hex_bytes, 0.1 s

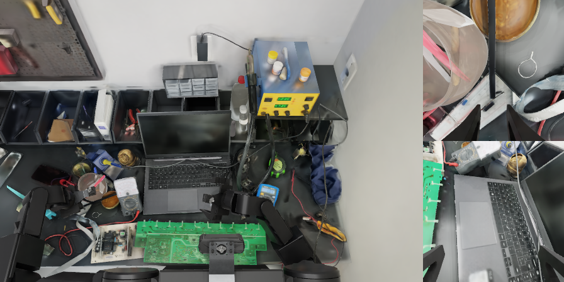R -25 1026 350, -76 54 35, 16 -37 92, 96. L -503 1117 348, 8 98 17, 37 13 -92, 26. Camera 1180, 0 87 49, 100 0 0

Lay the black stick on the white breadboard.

80080080080080080008D7F27EE82980D7F5808BDE
